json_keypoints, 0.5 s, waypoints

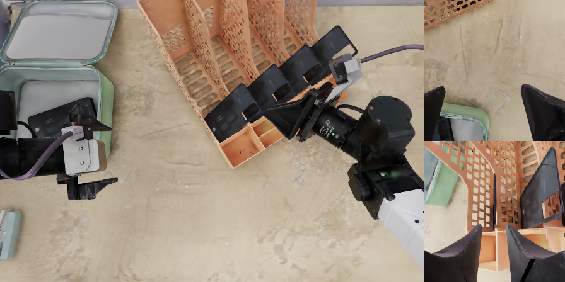R 436 -110 151, 63 71 -33, 39 -65 -65, 28. L 343 200 188, 12 -75 -65, -99 -14 -2, 88. Camera 299 1 713, 13 2 -99, -1 -100 -2
{"right": {"points": [360.6, -195.0, 190.4, 426.3, -94.5, 166.3, 445.1, -126.1, 134.7]}, "left": {"points": [329.5, 290.3, 265.2, 289.9, 192.5, 186.6, 396.9, 207.4, 188.4]}}

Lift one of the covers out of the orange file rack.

{"right": {"points": [371.6, -167.2, 170.4, 439.0, -67.1, 150.0, 458.3, -98.2, 118.5]}, "left": {"points": [326.2, 274.6, 260.2, 284.8, 172.1, 188.7, 392.4, 185.0, 190.1]}}
